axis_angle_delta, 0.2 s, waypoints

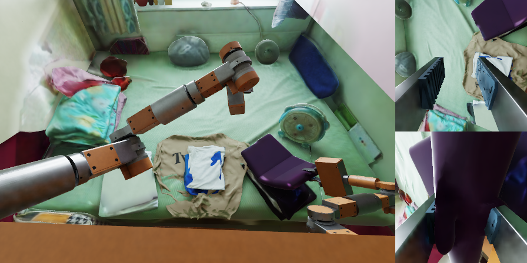R 453 -493 203, 49 42 -77, -68 -37 -63, 30. L 564 -116 562, 46 -21 -86, -89 -10 -45, 35. Base. Camera 61 0 1022, 61 2 -79, 3 -100 -1

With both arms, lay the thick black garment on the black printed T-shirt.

right position: -1.2 -1.1 -2.4; rotation: 0.69 -0.62 -0.37 0.7; gripper: 0.0
left position: 0.0 0.0 0.0; rotation: -0.47 0.12 0.88 0.7; gripper: 3.5
base: 0.0 0.0 0.0
